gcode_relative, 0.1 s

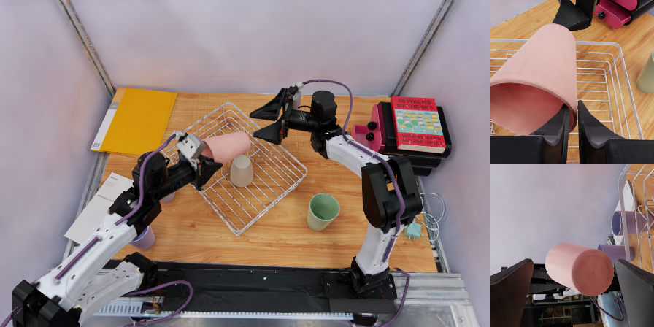R 394 -9 268, 27 96 -8, 3 -9 -100, 85. L 258 96 272, 63 -76 -17, -76 -65 6, 5. Camera -167 9 974, 52 2 -86, 1 -100 -1

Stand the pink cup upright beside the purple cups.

T1 G91 G1 X-2.8 Y1.5 Z-6.8 A-2.8 B-2.3 C0.5 S85.4
T2 G91 G1 X-8.5 Y9.3 Z1.2 A3.0 B2.8 C0.7 S0.3
